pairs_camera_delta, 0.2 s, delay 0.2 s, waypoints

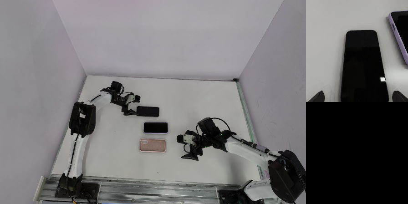R 155 235 909, -70 40 59, -4 81 -59, 94. L -102 35 1132, 81 34 48, -5 85 -52, 89. Camera 992, 0 -56 -83

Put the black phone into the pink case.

R: position x=+0 y=+0 z=+0 rotation rx=-0.1 ry=+0.5 rz=+0.3 grip=+1 | L: position x=+8 y=+16 z=+11 rotation rx=-1.9 ry=-0.2 rz=+0.3 grip=+2
